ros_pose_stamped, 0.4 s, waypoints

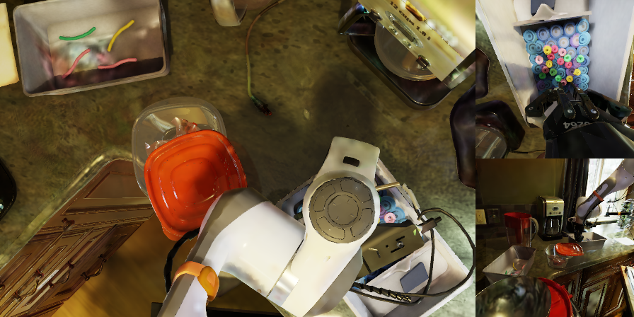R 450 -226 37, 0 0 -100, -52 85 0, 25. Camera 468 -213 999, 5 16 -99, 6 -99 -16
pose: {position: {x: 0.4496, y: -0.2256, z: 0.0371}, orientation: {x: 0.271, y: -0.962, z: -0.001, w: 0.001}}
gripper: {position: 0.0253}

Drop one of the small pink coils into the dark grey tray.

pose: {position: {x: 0.4531, y: -0.2284, z: 0.0261}, orientation: {x: 0.274, y: -0.962, z: -0.001, w: 0.003}}
gripper: {position: 0.0260}
